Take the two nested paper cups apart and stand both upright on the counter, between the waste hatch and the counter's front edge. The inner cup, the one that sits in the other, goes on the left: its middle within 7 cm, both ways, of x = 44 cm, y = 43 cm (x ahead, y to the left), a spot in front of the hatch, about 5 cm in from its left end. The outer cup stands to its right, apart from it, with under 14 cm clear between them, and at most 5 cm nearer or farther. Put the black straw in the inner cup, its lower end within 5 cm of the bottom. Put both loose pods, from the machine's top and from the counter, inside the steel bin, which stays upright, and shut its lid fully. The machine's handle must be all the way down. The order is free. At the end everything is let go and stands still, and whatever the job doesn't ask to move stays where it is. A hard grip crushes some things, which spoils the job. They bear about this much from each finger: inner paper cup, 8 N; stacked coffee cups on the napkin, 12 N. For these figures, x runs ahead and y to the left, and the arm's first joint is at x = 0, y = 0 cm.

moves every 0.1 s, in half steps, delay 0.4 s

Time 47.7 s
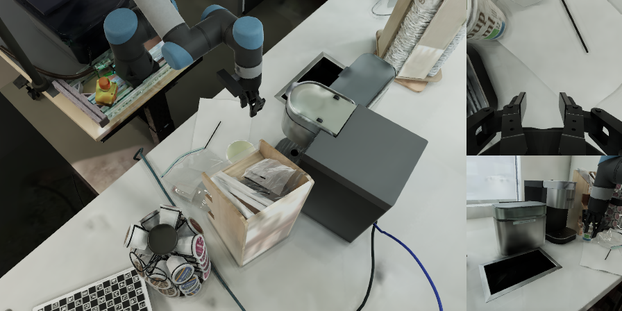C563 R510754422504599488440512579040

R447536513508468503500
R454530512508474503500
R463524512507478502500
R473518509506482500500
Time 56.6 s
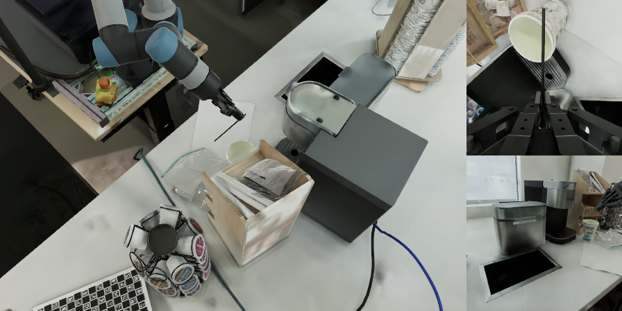C563 R505727399565573479480543588003

R512482448533524454497
R507484454535520452497
R502486463533516456497
R497490470530510465497
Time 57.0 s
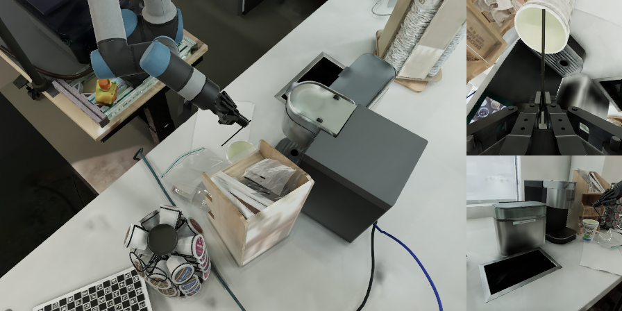C563 R508724391576561479500533594003

R495494480524506473497
R495498488515502484497
R496502496508502490497
R499502499
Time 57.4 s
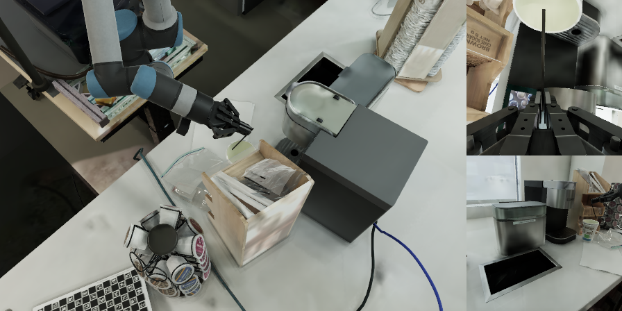C563 R510721383589542480518511598003

hold
hold
hold
hold
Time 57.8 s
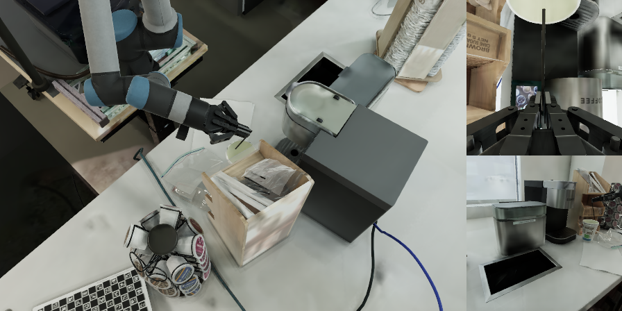C563 R509719382592534481520501598003

hold
hold
hold
R500516497
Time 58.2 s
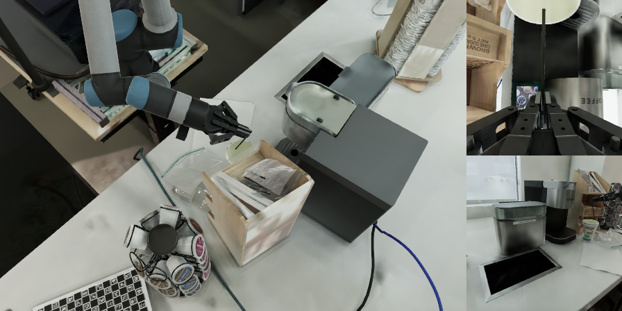C563 R509720381592534481520500598003

R502556493
R503604492
R503634497
R501630504
R500592508
R501546507
R501512504
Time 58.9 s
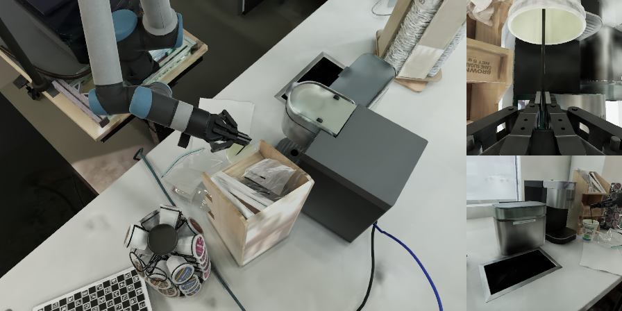C563 R509731380592534481520500598003

hold
hold
hold
R500500500500500500514
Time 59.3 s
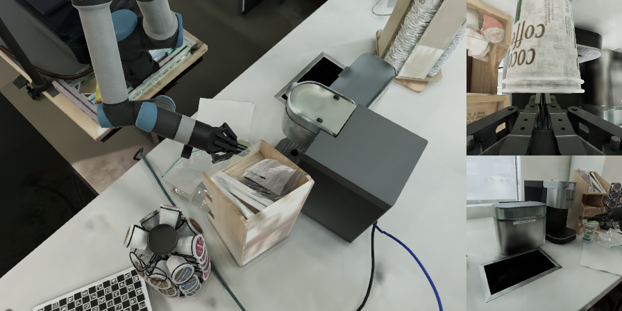C563 R509746381592534481520500598003

R500500500500500500514
R500500500500500500513
hold
hold
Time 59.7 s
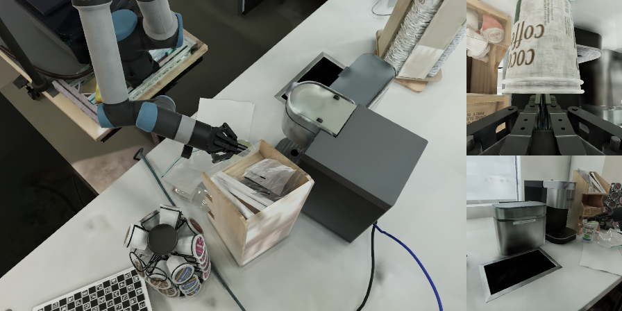C563 R509746381592534481520500598003

hold
hold
hold
hold
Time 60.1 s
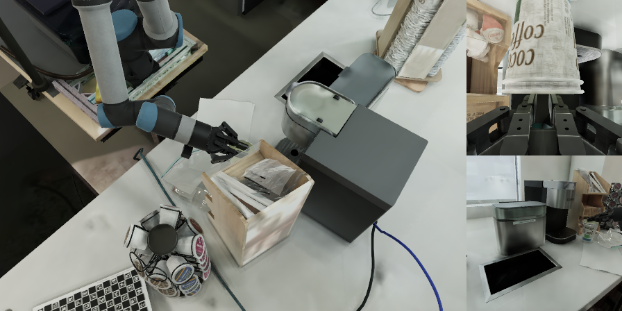C563 R509746381592534481520500598017

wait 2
R500488500
R500476500
R500466500
R501464499
R501472499
R501484499
R500494500
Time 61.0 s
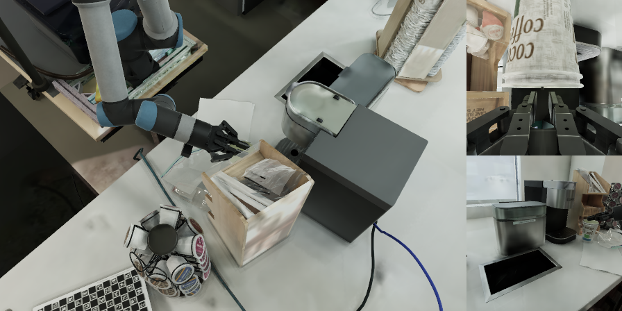C563 R509744381592534481520500598017

R499496499
R499496499
hold
hold
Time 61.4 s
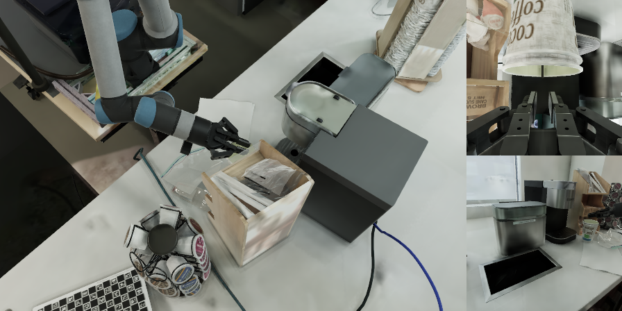C563 R509740381592534481520500598017

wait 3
R503498497503502503500
R509494495511508512500
R516486494520516519500
R517478498528522528500
R515472505530528533500
R509466516529530535500
R500462524525530534500
R494464527520526528500
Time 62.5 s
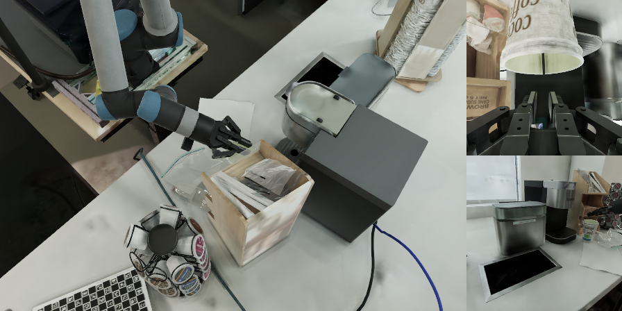C563 R511739380588543478527494596017

R493476519512518519500
R498490510504508507500
R500498503
hold
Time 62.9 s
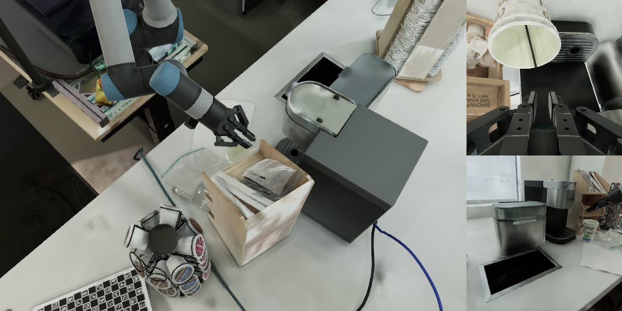C563 R512733383572564473546485588017

hold
hold
R503506500503500503500
R507514496509504510500
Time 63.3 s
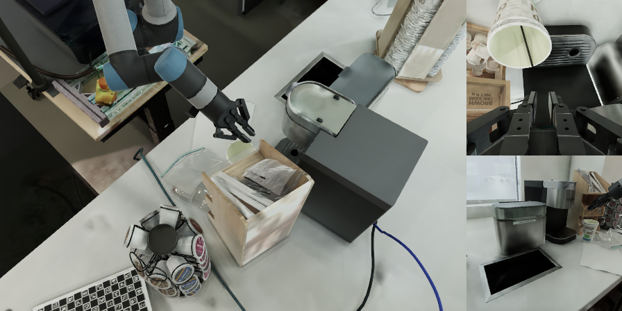C563 R511730385567569472551485584017

R512526492516506521500
R516536491522510534500
R517544495525512542500
R517542504526512549500
R514536512526512555500
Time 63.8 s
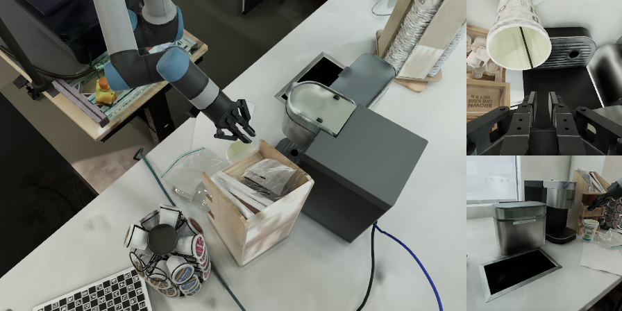C563 R512731384564572473553484583017

R507524520521508559500
R502512526516506559500
R499502528511502554500
R497494527508502547500
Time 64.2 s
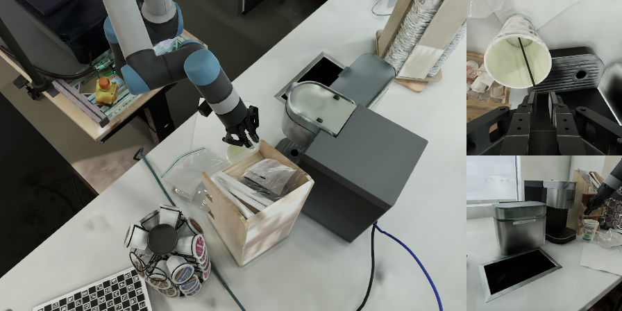C563 R514738384541589481563488577017

R498492521505500538500
R498494513502500526500
R500500506501500513500
hold
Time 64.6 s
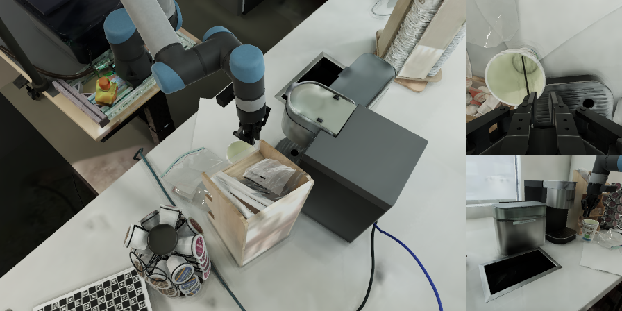C563 R515739388506599490567503574017

R500504500
R500504500
R500504500
hold
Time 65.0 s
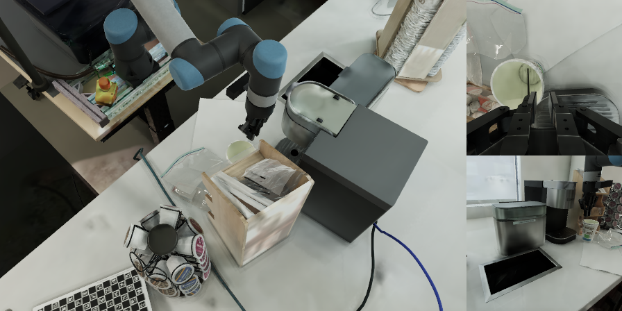C563 R514738391492599491566512574017

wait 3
R499528499
R492580494
R488600492
R490568495
R496522498
hold
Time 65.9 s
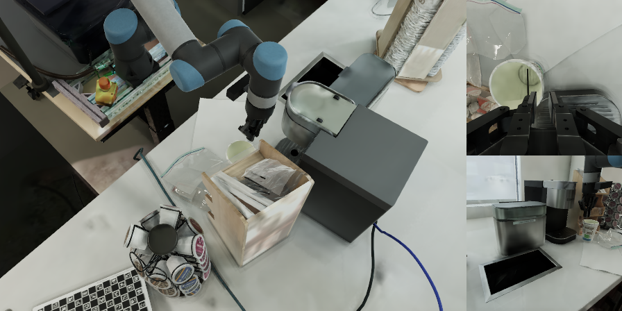C563 R514741391491599491566512574017

hold
hold
R499500499500500500488
R499500499500500500488
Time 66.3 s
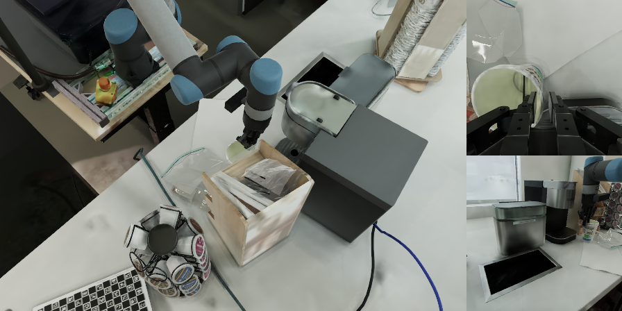C563 R513751390491599491566512574017

R499500499500500500489
hold
hold
hold
hold
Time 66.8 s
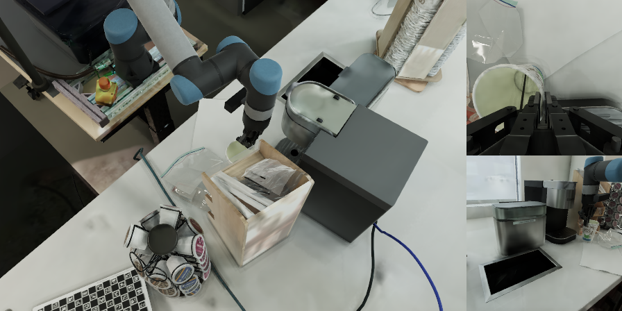C563 R513751390491599491566512574005

hold
hold
hold
R500488500
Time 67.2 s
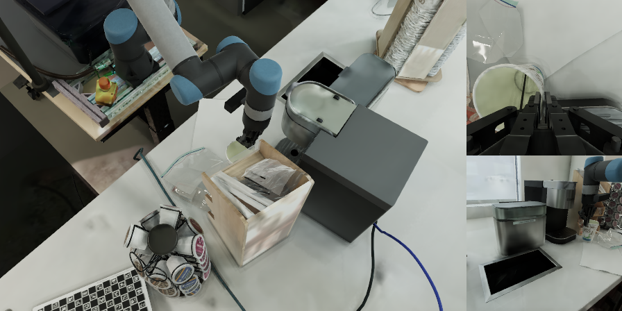C563 R513751390491599491566512574005

R500476500
R500466500
R500474500
R501484499
R501492499
R501492499
R501494501
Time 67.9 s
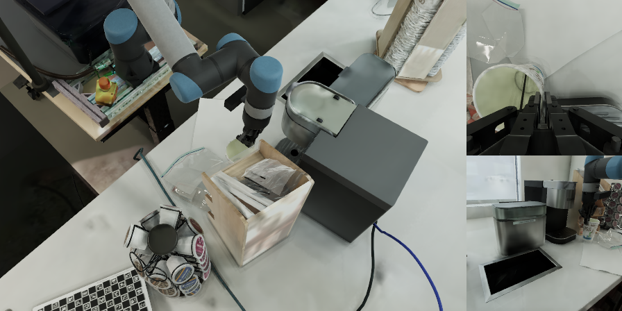C563 R512749390491599492566512574005

R501494501
R500494500
hold
hold
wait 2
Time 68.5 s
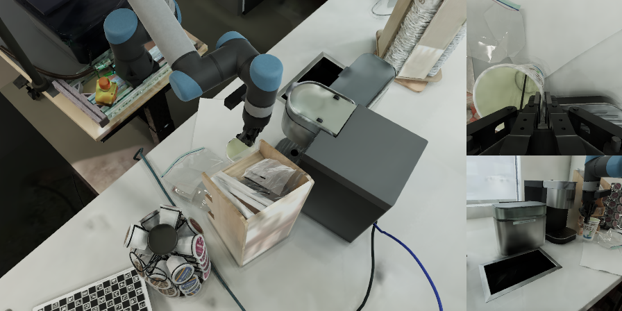C563 R513748390491599491566512574005

R500498527
R498496578
R495496599
R495498566
R499500520
hold
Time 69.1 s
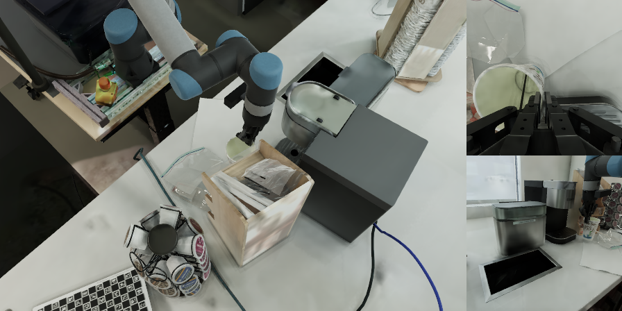C563 R512747392491599491566512574005

hold
hold
hold
R517504522
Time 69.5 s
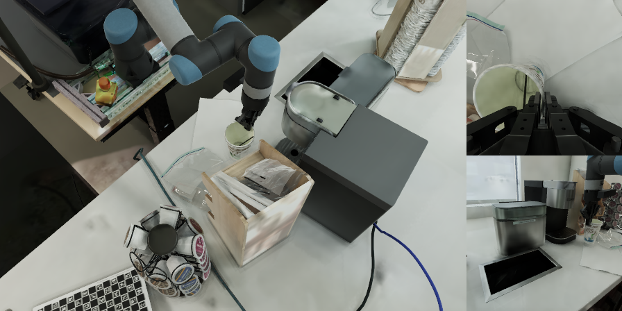C563 R512746403491599491566512574005

R556504579
R599504651
R616506700501500499495
R601504700501500499514
R565502649
R527500575
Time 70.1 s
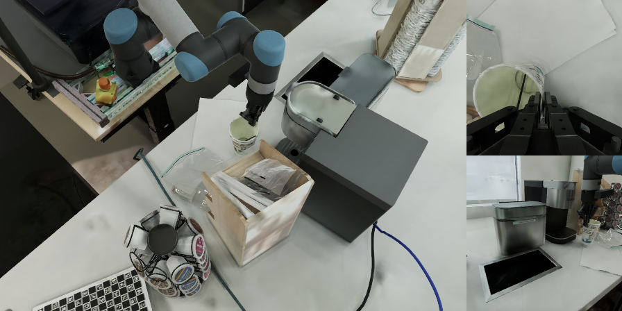C563 R518746410492599491566512574005

R506500522500500500488
R497500503500500500486
R499500501500500500487
hold
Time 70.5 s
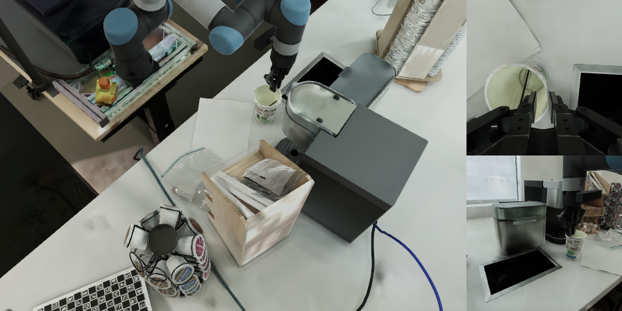C563 R534747441492599491566512574018

hold
hold
R499498501500486500514
R500496500499472501512
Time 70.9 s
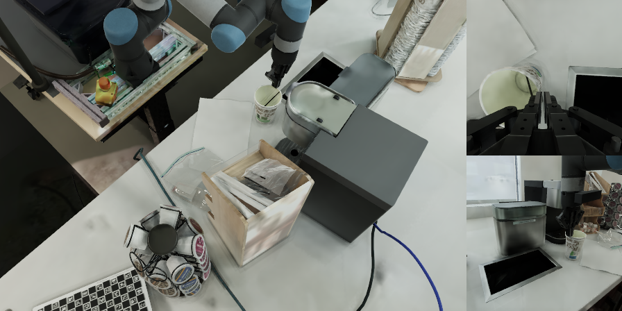C563 R534747442492599491566512574004

R497498500499468501511
R494500500500476500500
R492502500500484500500
R493502498500486500500
R493502498500488500500
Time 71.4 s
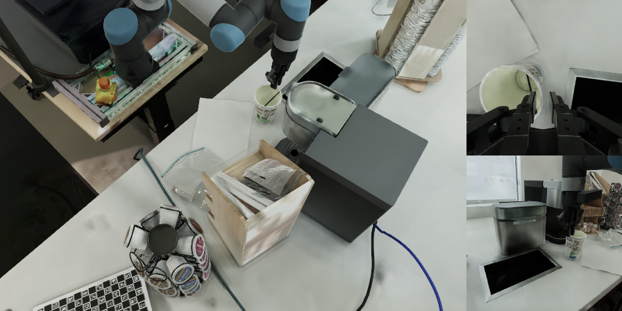C563 R534747442493599490558512580017

R494502500500490500500
R496500498500492500500
R497502500500492500500
R497504500500490500500
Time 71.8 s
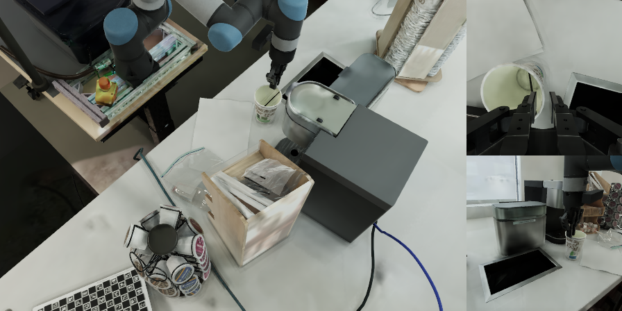C563 R533747442494599489549512586017

R496504501500490500500
R496504498500490500500
R494504500500490500500
R497504500500490500500
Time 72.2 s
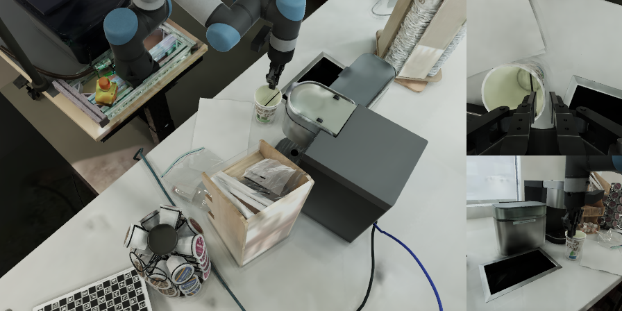C563 R532747443494599489544512589017

R496504501500490500500
R497504500499490499500
R497502500499494499500
hold
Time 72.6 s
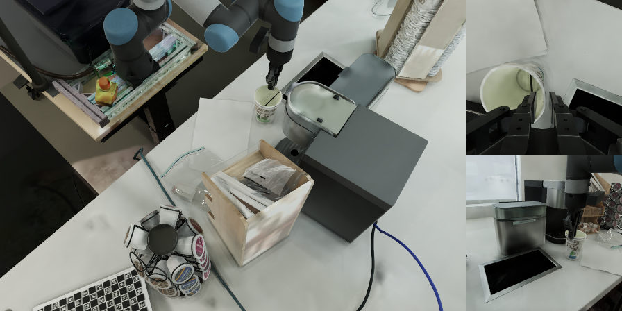C563 R531748443495599489538512592017

hold
hold
hold
R499500499500500500487
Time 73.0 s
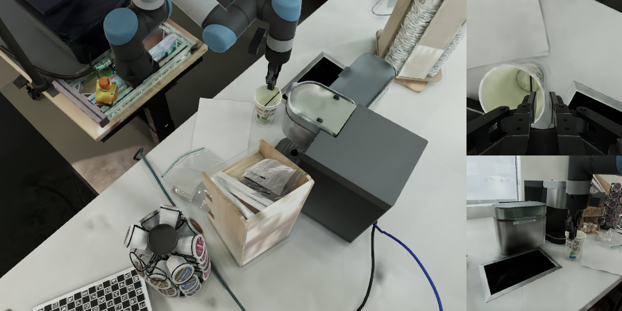C563 R531749443496599488533513593017

R499500499500500500487
R500500500500500500489
hold
hold
hold
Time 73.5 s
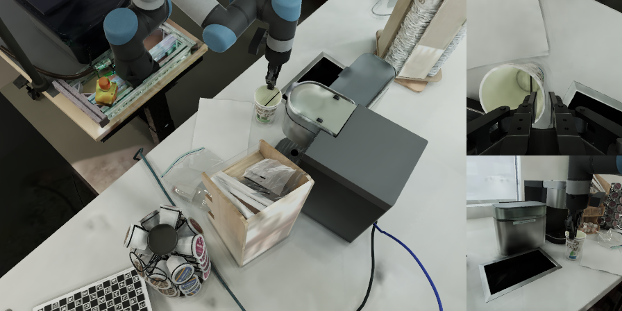C563 R531749443496599488533513593010

hold
hold
hold
hold
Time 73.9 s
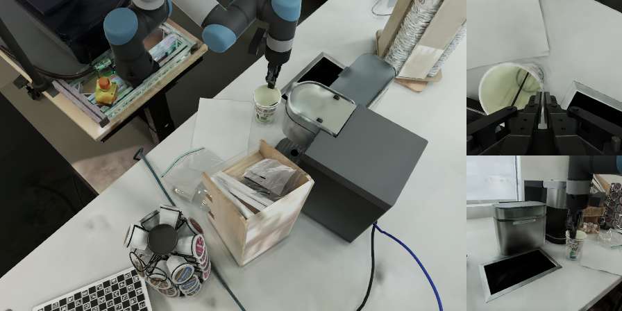C563 R531749443496599488534513593004

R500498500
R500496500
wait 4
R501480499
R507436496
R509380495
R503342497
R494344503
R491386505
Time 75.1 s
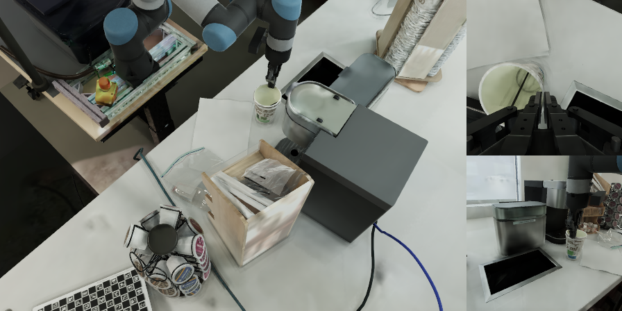C563 R531746443496599488534513593004

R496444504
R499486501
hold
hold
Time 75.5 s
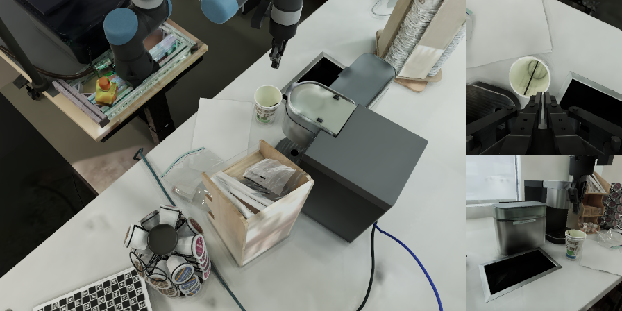C563 R531721443496599488533513593004

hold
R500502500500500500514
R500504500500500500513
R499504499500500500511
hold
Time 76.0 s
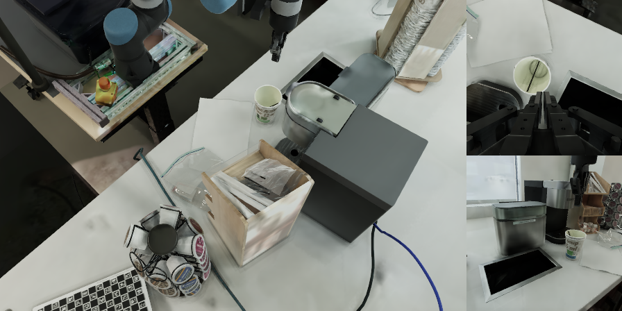C563 R531717443496599488533513593004

hold
hold
hold
R503520497
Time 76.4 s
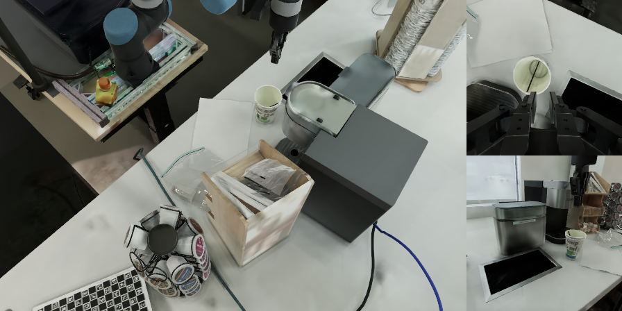C563 R531717443496599488533513593017

R506568495
R507626493
R503662497
R496658501
R493614504
R494558503
